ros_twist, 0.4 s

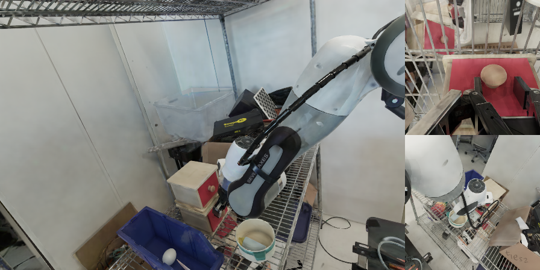R 776 -68 68, 48 4 -88, -8 100 0, 44. Camera 349 346 615, 66 -66 -36, -75 -61 -25

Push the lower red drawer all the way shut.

twist: {linear: {x: 0.000, y: 0.001, z: 0.000}, angular: {x: 0.00, y: 0.00, z: 0.00}}
gripper: {position: 0.044}
